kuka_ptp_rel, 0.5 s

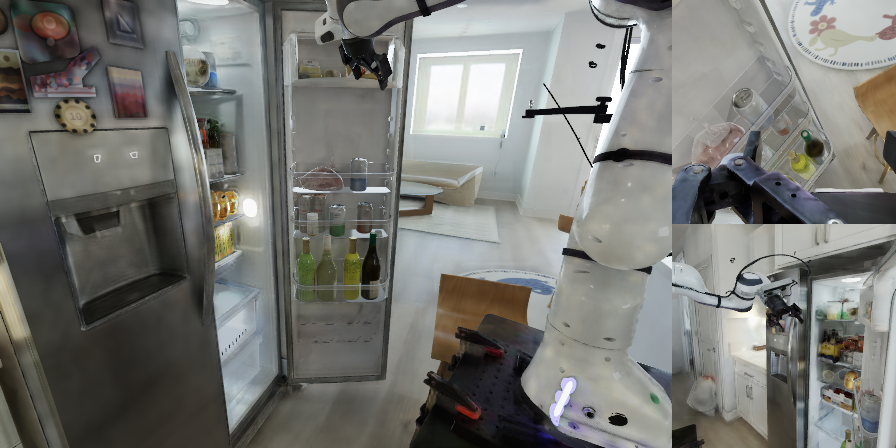R joints -2 -5 2 -98 -51 99 -71, 556 -202 1438, 13 -77 -63, -94 11 -33, 88. Camera 73 629 1342, 55 -78 -30, -81 -58 2

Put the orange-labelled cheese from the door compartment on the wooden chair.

PTP_REL {A1 -2.20, A2 -0.15, A3 -3.23, A4 -0.63, A5 -4.98, A6 11.98, A7 -11.64}
